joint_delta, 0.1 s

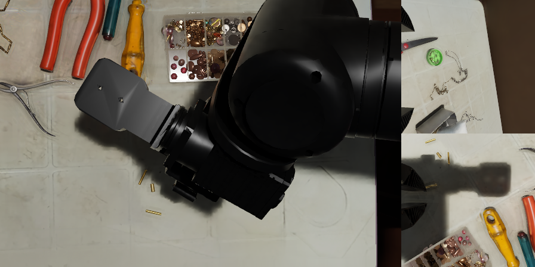R joints -87 -28 107 -108 -132 62 -50, 292 -62 47, 0 0 -100, 87 -49 0, 16. L joints -1 9 16 -135 -34 70 -63, 471 339 155, 79 -21 -58, -27 -96 -2, 94. Camera 311 -3 727, -1 -9 -100, 0 -100 9

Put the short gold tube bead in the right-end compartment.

R509534492492549539531501
